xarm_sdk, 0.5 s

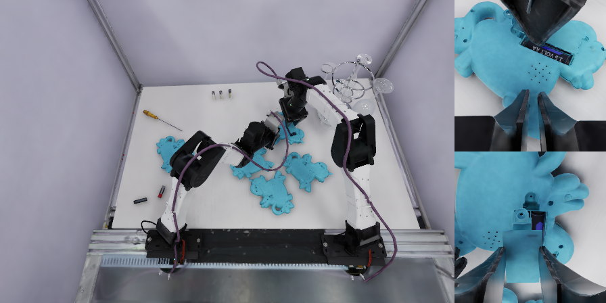R 466 -130 69, 27 14 -95, 34 -94 -4, 28. L 421 -75 56, 67 -68 -30, -71 -71 1, 8. Camera -152 50 934, 48 8 -87, 4 -100 -6
right.set_servo_cartesian([466.3, -129.8, 69.4, -177.5, -17.6, 19.1])
right.set_gripper_position(272)
left.set_servo_cartesian([420.7, -74.5, 56.2, 178.1, -72.8, -43.1])
left.set_gripper_position(80)

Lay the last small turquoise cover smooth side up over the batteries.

right.set_servo_cartesian([467.0, -135.8, 64.5, -179.4, -16.7, 18.0])
right.set_gripper_position(0)
left.set_servo_cartesian([428.1, -81.4, 69.2, 181.2, -75.2, -45.9])
left.set_gripper_position(86)
